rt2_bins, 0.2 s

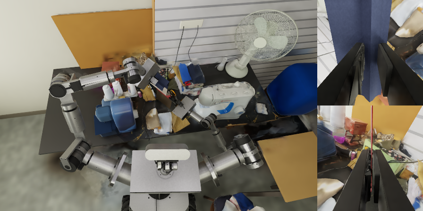R 443 -74 227, 72 67 -17, 69 -67 29, 3. L 421 47 464, 36 -34 -87, -62 61 -49, 16. Camera -157 48 1233, 48 -3 -88, -1 -100 2

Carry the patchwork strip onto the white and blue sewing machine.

0 125 124 125 117 118 123 251 121 130 122 129 129 123 255
